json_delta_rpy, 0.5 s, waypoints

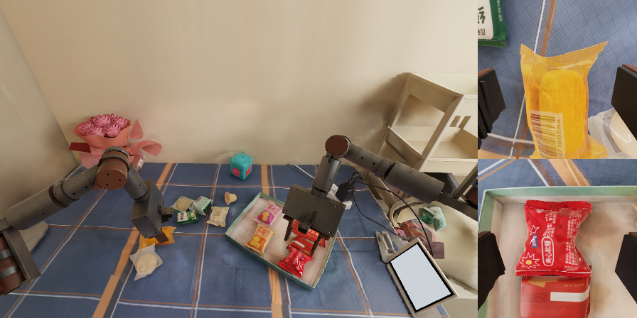R 531 -172 84, -40 27 -87, 56 83 0, 69. L 594 236 52, 4 -21 -98, -97 -22 0, 68. Base. Camera 144 0 639, 82 0 -58, 1 -100 1

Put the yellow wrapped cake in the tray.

{"right": {"position": {"x": 0.0, "y": 0.0, "z": -0.1}}, "left": {"position": {"x": 0.0, "y": 0.0, "z": -3.4}, "grip": 0.70}}
